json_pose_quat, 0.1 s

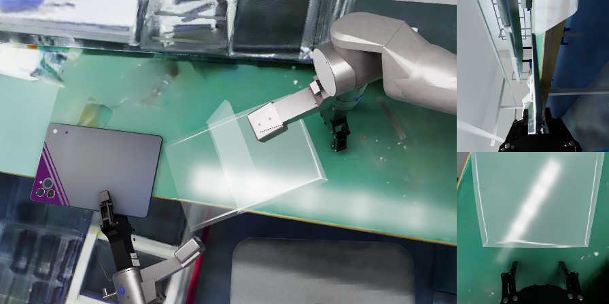R 395 -11 14, -4 10 -99, 92 38 0, 70. L 253 391 3, 93 37 0, 0 -2 -100, 29. Camera 147 3 850, 23 19 -96, 5 -98 -18
{"right": {"position": [0.395, -0.011, 0.014], "rotation": [0.044, -0.554, -0.831, -0.028], "gripper": 0.070}, "left": {"position": [0.253, 0.391, 0.003], "rotation": [0.581, -0.589, 0.392, -0.402], "gripper": 0.029}}

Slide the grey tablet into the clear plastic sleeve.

{"left": {"position": [0.255, 0.416, 0.005], "rotation": [0.551, -0.550, 0.443, -0.445], "gripper": 0.030}}
